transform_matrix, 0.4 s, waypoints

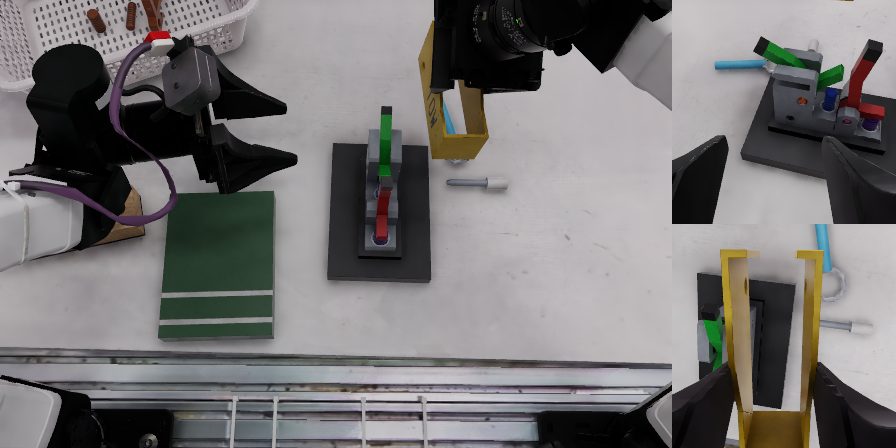R 341 -101 201, 51 14 -85, 6 -99 -13, 45. L 308 82 152, 21 -97 -7, -98 -22 0, 60. Camera -3 17 690, 36 1 -93, 1 -100 -1
right matrix: 0.860 0.062 0.507 0.341 -0.012 -0.990 0.141 -0.101 0.510 -0.127 -0.851 0.201; gripper: 0.045
left matrix: 0.018 -0.977 0.215 0.308 -0.072 -0.215 -0.974 0.082 0.997 0.002 -0.075 0.152; gripper: 0.060

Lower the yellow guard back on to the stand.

right matrix: 0.846 -0.015 0.533 0.290 -0.102 -0.986 0.134 -0.059 0.524 -0.168 -0.835 0.226; gripper: 0.030
left matrix: 0.019 -0.977 0.214 0.308 -0.073 -0.215 -0.974 0.082 0.997 0.003 -0.075 0.152
